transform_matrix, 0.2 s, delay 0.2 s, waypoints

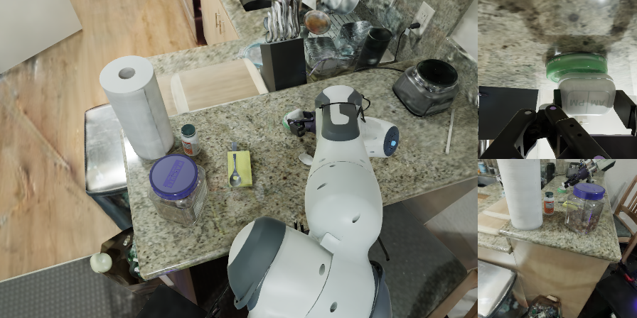R 778 158 49, 36 73 -58, -89 45 0, 57. Camera 134 -2 804, 46 27 -84, 51 -86 0
matrix: -0.265 -0.893 0.364 0.778 -0.521 0.450 0.725 0.158 -0.811 0.002 -0.585 0.049; gripper: 0.057

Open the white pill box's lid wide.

matrix: -0.252 -0.892 0.374 0.771 -0.500 0.451 0.739 0.167 -0.828 0.000 -0.560 0.054; gripper: 0.017
